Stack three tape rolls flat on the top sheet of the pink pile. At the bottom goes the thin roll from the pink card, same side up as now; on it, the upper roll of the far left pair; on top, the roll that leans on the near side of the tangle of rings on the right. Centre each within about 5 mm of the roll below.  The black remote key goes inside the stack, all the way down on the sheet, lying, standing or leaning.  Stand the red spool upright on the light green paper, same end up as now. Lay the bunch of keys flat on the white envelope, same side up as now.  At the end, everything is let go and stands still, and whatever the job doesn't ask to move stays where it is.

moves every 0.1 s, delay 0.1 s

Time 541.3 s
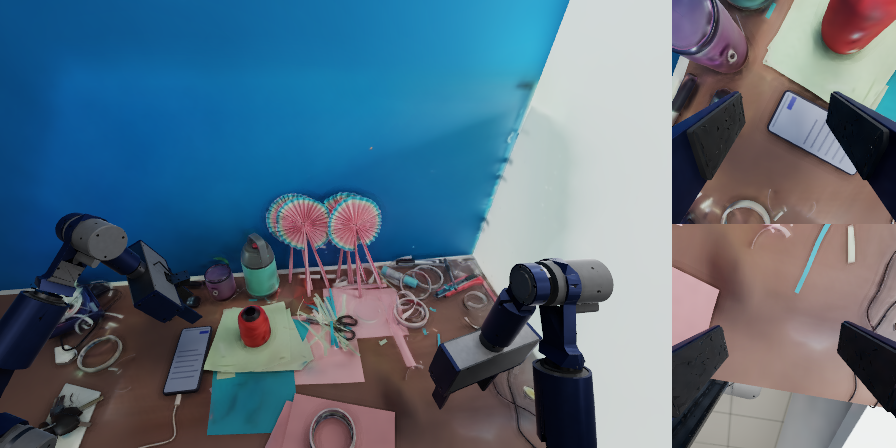C538 R559651317498600502594502534086e577625271 L416653369522595520550507414061e386610290 E500539

L463508542497528511492
L465509541497528512494
L477516531499519508495
L488523521500510504500
L496523510500504502500
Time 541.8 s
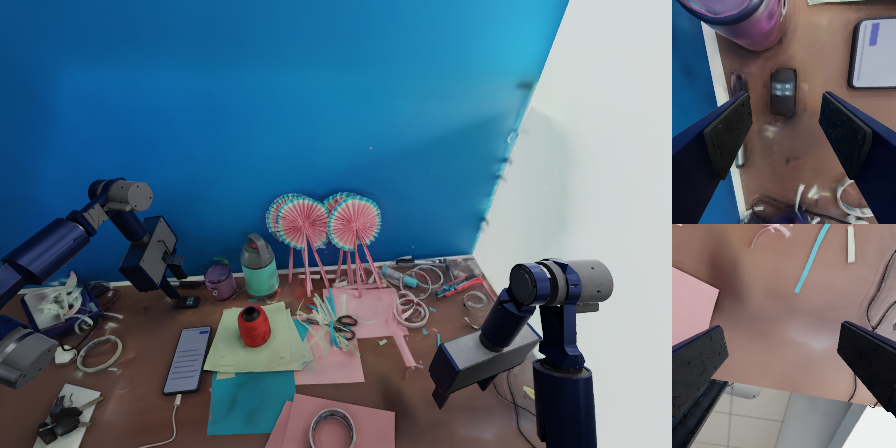C538 R559651317498600502594502534086e577625271 L401661387511599508506508400051e387587308 E500539

L502515504
L502508501
L500502500
hold
hold
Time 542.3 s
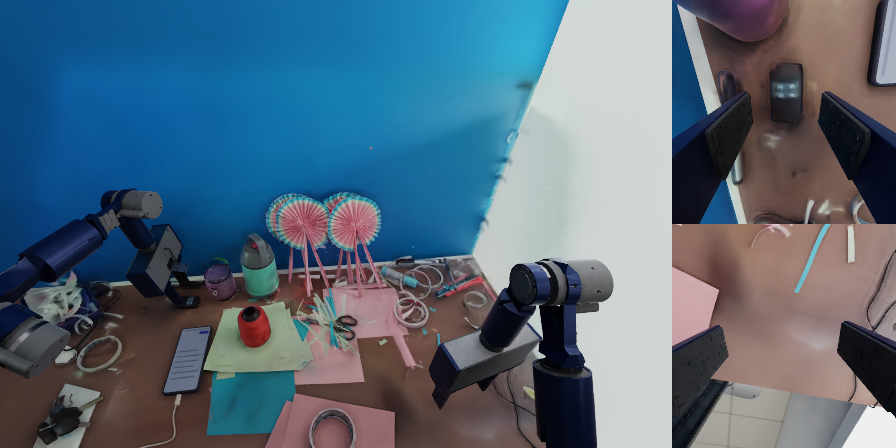C538 R559651317498600502594502534086e577625271 L400667389510599508504508400051e391584311 E500539

hold
L502507500
L503515500500502500500
L503519501
L502520501
L503516502
L503512502
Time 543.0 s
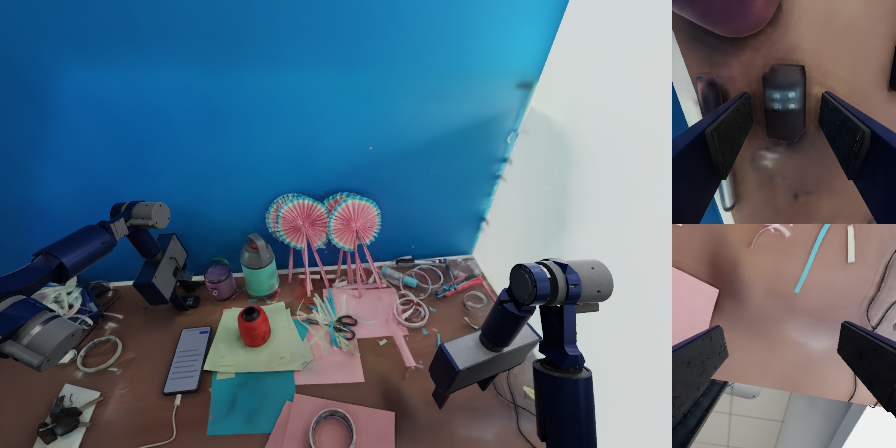C538 R559651317498600502594502534086e577625271 L401675389510599508502507400051e395582312 E500539

L502505502500500499460
L501500501500500499460
L500500500500500500465
L500500500500500500465
L500500500500500500465
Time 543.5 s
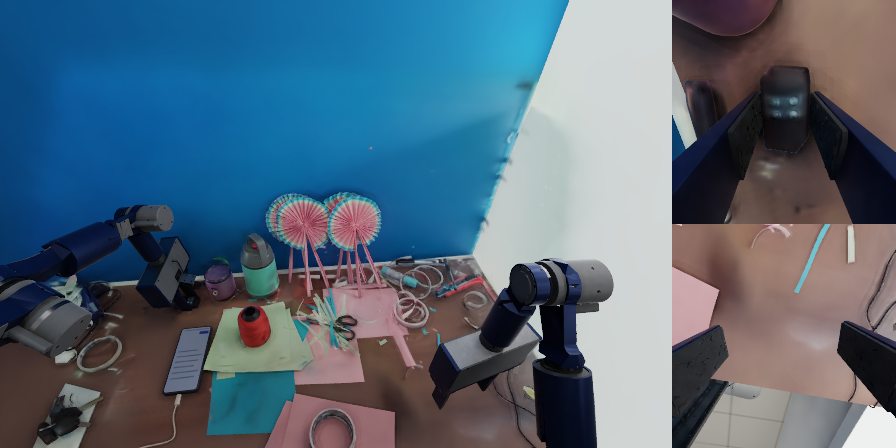C538 R559651317498600502594502534086e577625271 L402677389510599508502508400035e399578314 E500539

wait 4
L500491500
L500483500
Re499502505 L507468491e466543478
Re499505507 L506476489e467547478
R500504501 L505470476e471538478
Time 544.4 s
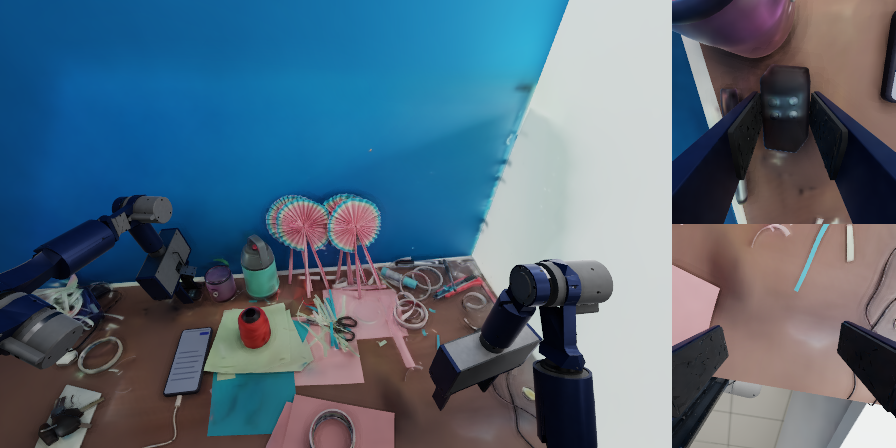C538 R559651317498600502594502534086e577625271 L404670389511599509502508400035e395584311 E500539

L518471463
L530481452
L533490444
L533488446
L534489447
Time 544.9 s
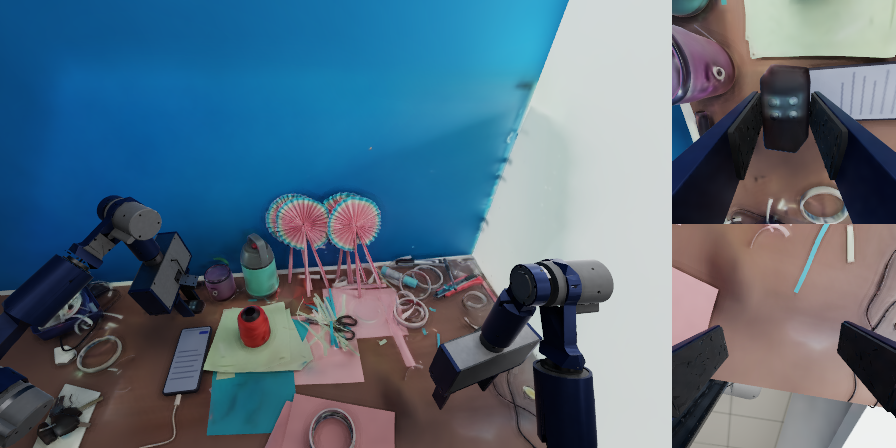C538 R559651317498600502594501534086e577625271 L417656368511599509503509400035e386603298 E500539

L536490449
L541491451
L543492452
L547494456
L550496459498500500490
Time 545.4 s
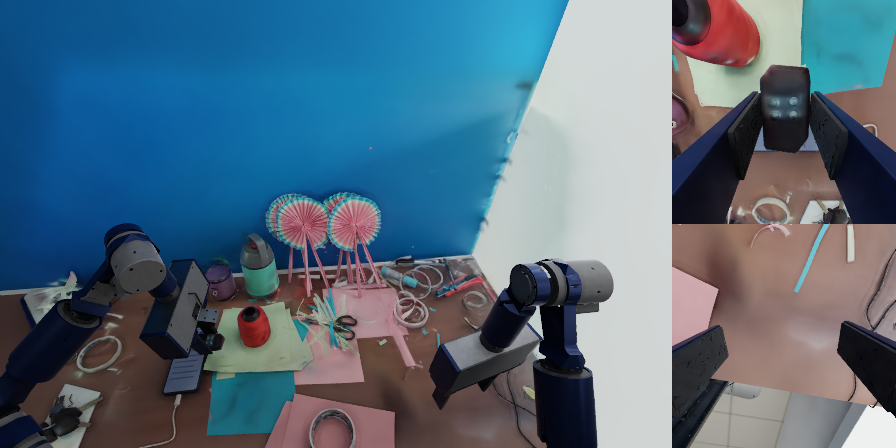C538 R559651317498600502594501534086e577625271 L438651341510599508503508400035e393614290 E500539

L553498463
L555499466498499500490
L558502470498499499490
L559504473498499499490
L560504475498499500490
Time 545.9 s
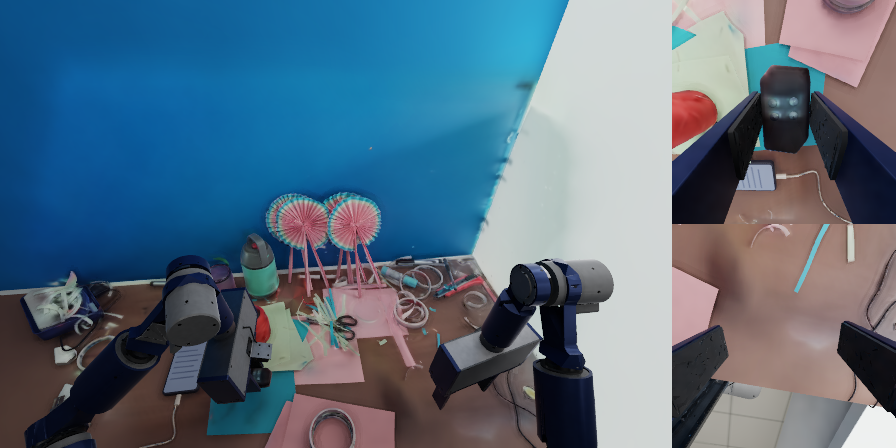C538 R559651317498600502594502534086e577625271 L467651323510599505505504400035e414618287 E500539

L561505476498499500490
L560506476498499499490e551498483
L559507477497499499490e551497479
L543518483
L526529490
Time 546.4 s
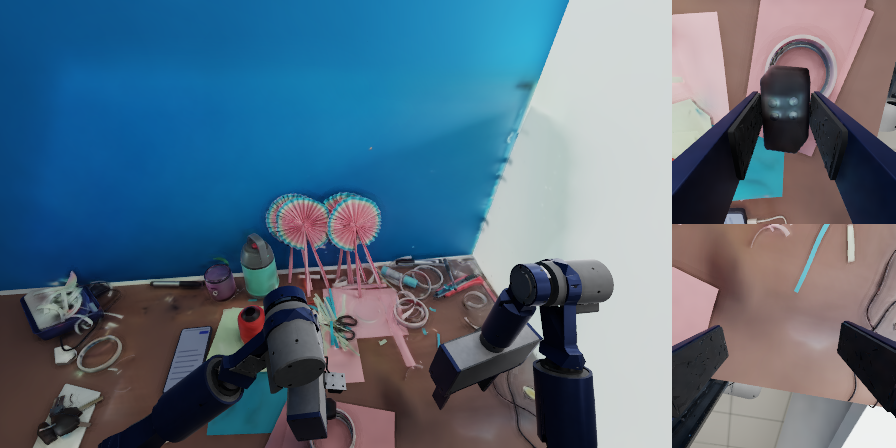C538 R559651317498600502594502534086e577625271 L497655311511599501506500400035e437618280 E500539

L510527495
L502518498e506508483
L499509500e507505485
L500503498
hold
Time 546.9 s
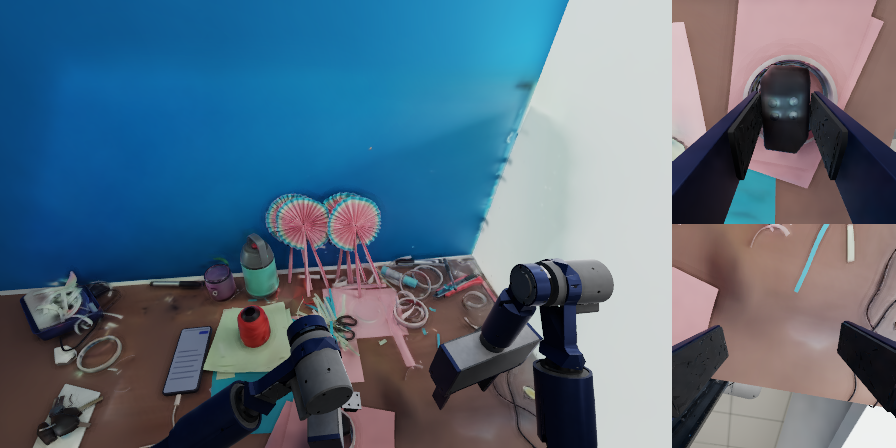C538 R559651317498600502594502534086e577625271 L501665309510599500506500400035e440620274 E500539

hold
L499507498
L499514495
L499520496
L499524499e504507482
L499520500e508506480
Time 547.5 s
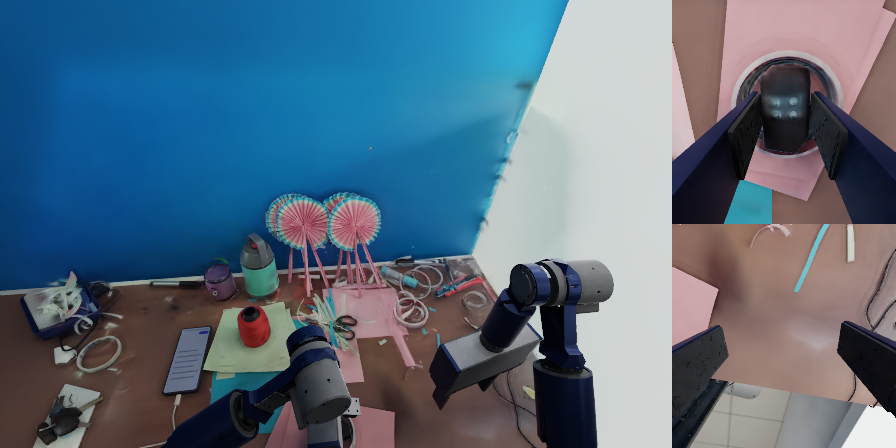C538 R559651317498600502594502534086e577625271 L501670309511599501507500400035e439622272 E500539

L501513498
L501506499
hold
hold
hold
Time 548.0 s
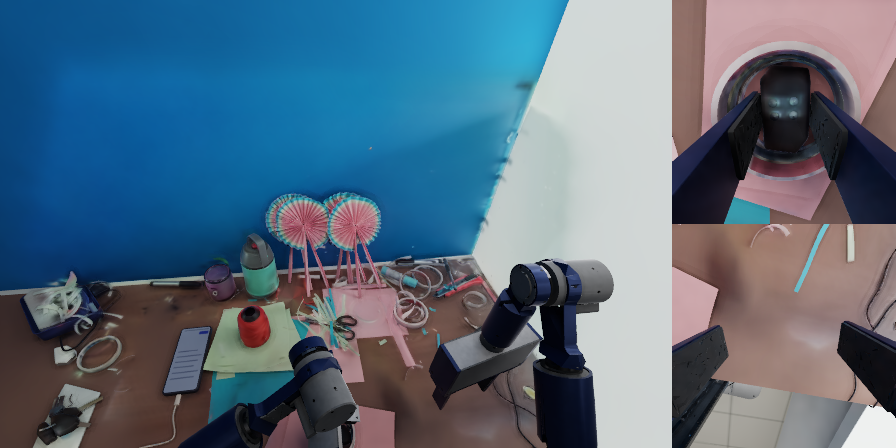C538 R559651317498600502594502534086e577625271 L501675308511599501507500400035e440624267 E500539

L499501501500500500514
L499501500
L500500500
L500500500500500500488
L500500500500500500488
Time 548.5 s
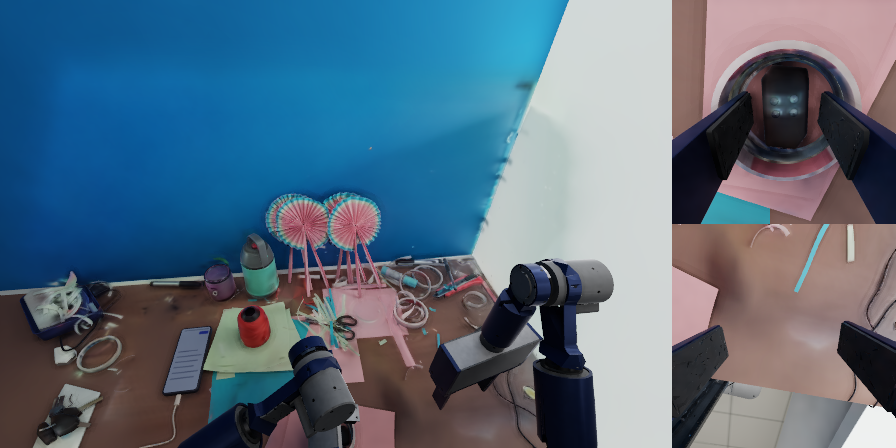C538 R559651317498600502594502534086e577625271 L501675308511599501507500400046e440624267 E500539

L500501500500500500495
hold
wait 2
L500493500
L500485500
L500468501
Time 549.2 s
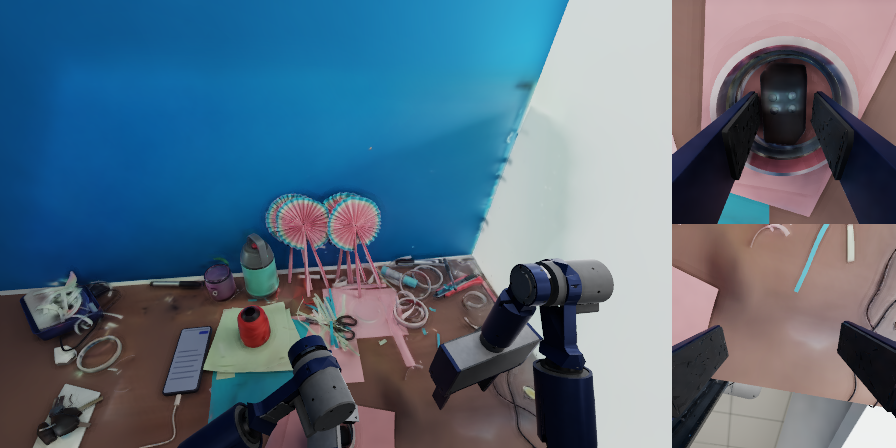C538 R559651317498600502594502534086e577625271 L501673308510599500507500400039e441623267 E500539

L499454501e524488500
L490449505500500503522e526484505
L479450509500499506522
L477458512500500506526
L479467511500500505519
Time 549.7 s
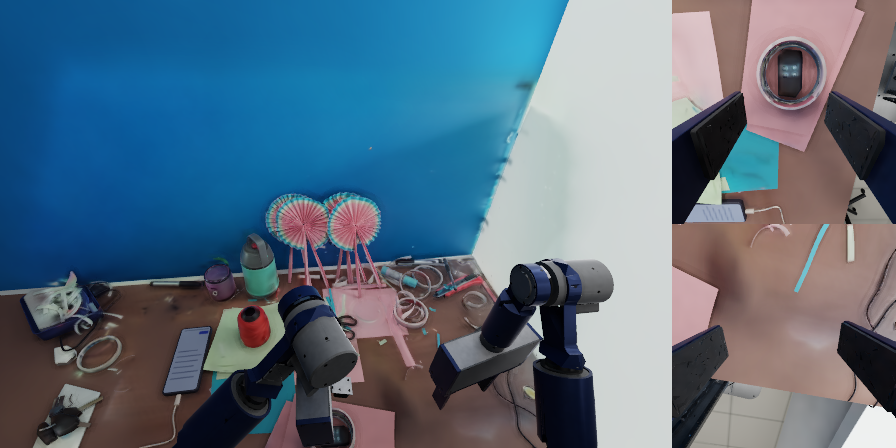C538 R559651317498600502594502534086e577625271 L495650310505600500507500400067e450616271 E500539

L485478507500500503512
L491487504500500502507
L496495502
hold
Le503500496
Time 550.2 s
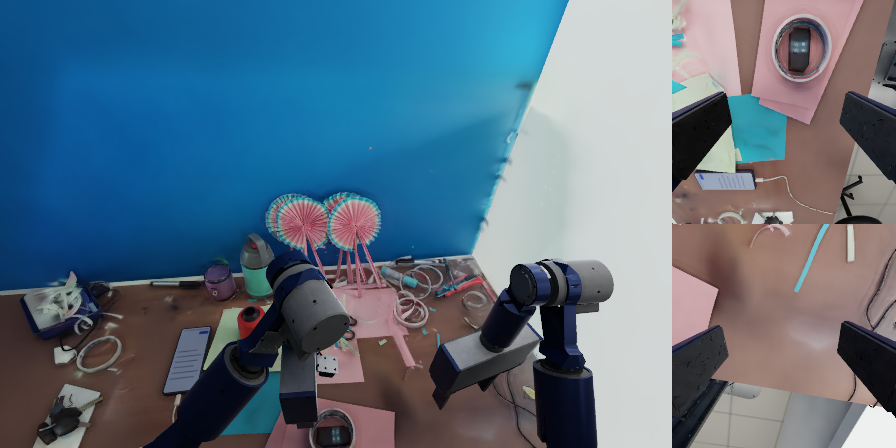C538 R559651317498600502594502534086e577625271 L489642313500600500507500400085e452612276 E500539

Le503500496
hold
hold
hold
hold
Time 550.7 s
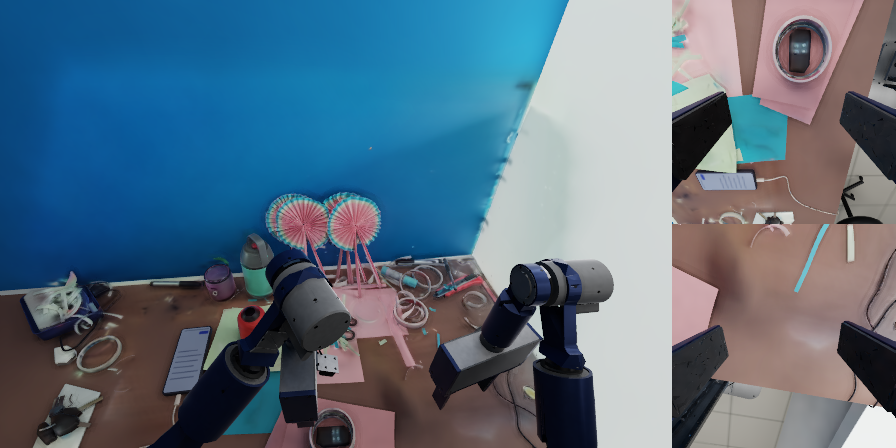C538 R559651317498600502594502534086e577625271 L489641313500600500507500400085e452612276 E500539

hold
hold
hold
hold
hold
hold
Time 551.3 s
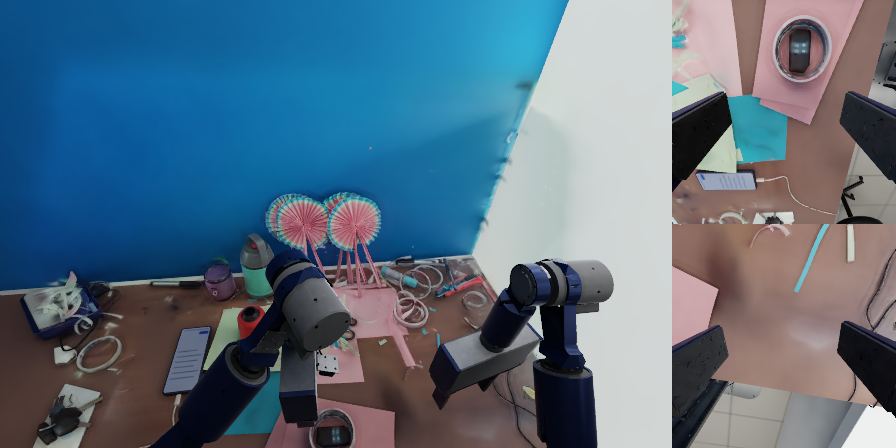C538 R559651317498600502594502534086e577625271 L489641313500600500507500400085e452612275 E500539

hold
hold
hold
hold
hold
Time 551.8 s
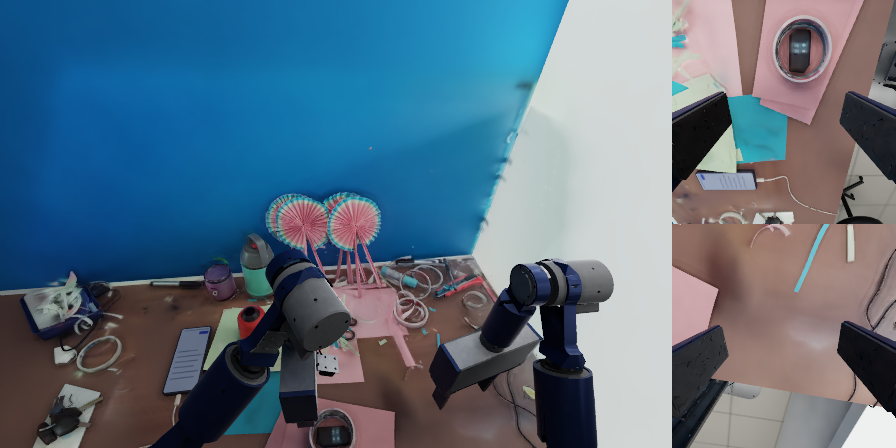C538 R559651317498600502594502534086e577625271 L489641313500600500507500400085e452612275 E500539

done
